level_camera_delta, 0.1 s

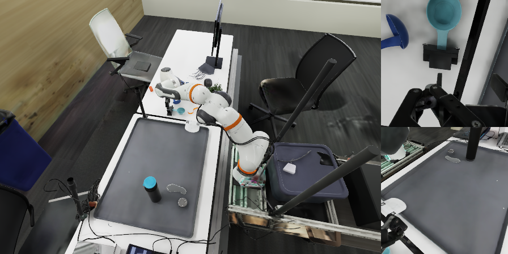R -168 1129 1066, -1 100 0, -2 0 -100, 75. Camera 1258, 1 80 60, 100 -1 0

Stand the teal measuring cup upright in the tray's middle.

R492513526501506499499
